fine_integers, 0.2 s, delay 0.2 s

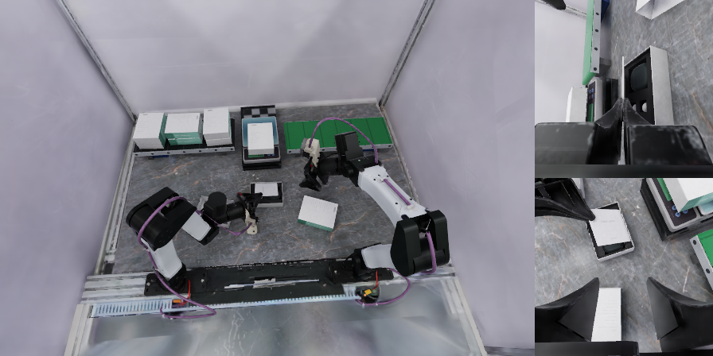R 289 -135 163, 29 79 -54, 94 -35 0, 62. L 266 16 72, 34 -91 -22, -50 2 -87, 1. Camera -175 2 968, 50 -2 -87, -6 -100 -2
28948,-13533,16310,-19357,-13534,-10604,6155,26578,1584,7170,9719,-21934,19157,85

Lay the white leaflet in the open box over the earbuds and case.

28940,-13515,16292,-19366,-13512,-10597,6226,26578,1566,7129,10775,-20845,18511,1326
